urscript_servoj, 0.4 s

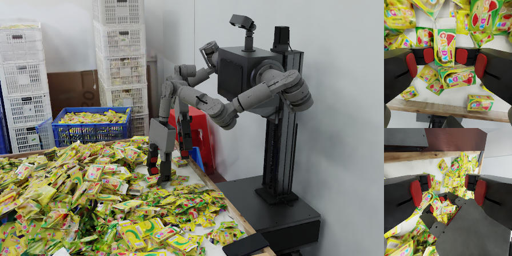R joints 152 -81 -131 -112 -110 -95 91, 343 69 140, 12 68 -72, 13 71 69, 106. L joints -145 -115 160 -54 -35 94 -80, 490 53 10, 15 1 -99, 13 -99 1, 23. Camera 903 1675 883, -32 -88 -34, -94 34 0
servoj([2.6456, -1.4217, -2.2874, -1.9559, -1.9192, -1.6561, 1.5954]) # right
rq_move(0) # right
servoj([-2.5265, -2.0154, 2.7860, -0.9359, -0.6072, 1.6330, -1.4018]) # left
rq_move(200) # left

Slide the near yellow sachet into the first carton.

servoj([-2.5481, -2.0016, 2.7265, -1.0281, -0.6019, 1.7353, -1.4075]) # left
rq_move(221) # left
